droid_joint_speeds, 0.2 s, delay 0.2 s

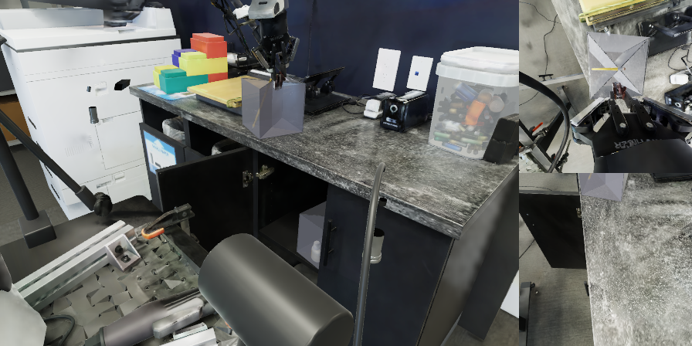R joints 27 52 -8 -57 4 121 128, 772 317 188, 21 5 -98, 94 -27 19, 28. Camera 87 -401 401, 57 67 -48, 76 -65 0

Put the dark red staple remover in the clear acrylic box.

[-0.01, 0.06, 0.01, 0.03, 0.00, 0.03, 0.00, 1.00]
